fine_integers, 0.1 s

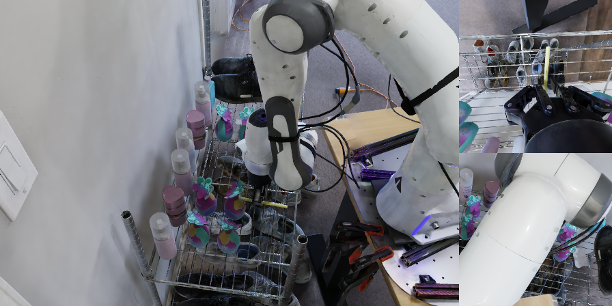R 308 -204 -196, -1 2 -100, 28 96 2, 29. Camera 448 477 856, -5 -64 -77, -100 8 -1
30788,-20445,-19551,-4502,-30957,-321,2900

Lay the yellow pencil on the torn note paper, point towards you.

31116,-20664,-20082,-4677,-31060,-40,2936
